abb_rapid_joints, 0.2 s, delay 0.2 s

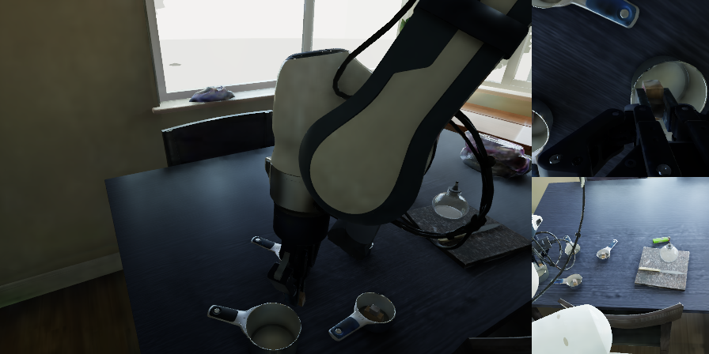R joints 29 34 2 -121 1 156 -2, 492 300 99, 0 3 -100, -52 85 3, 16. Camera 186 513 483, 79 -42 -45, -47 -88 0
MoveAbsJ [29.2,33.5,1.8,-120.9,0.9,155.5,-1.6], vmax, fine, tool0;
g_MoveTo 15.9;

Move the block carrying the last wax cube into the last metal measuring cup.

MoveAbsJ [32.7,36.0,0.4,-116.4,-1.3,152.3,0.9], vmax, fine, tool0;
g_MoveTo 0.3;
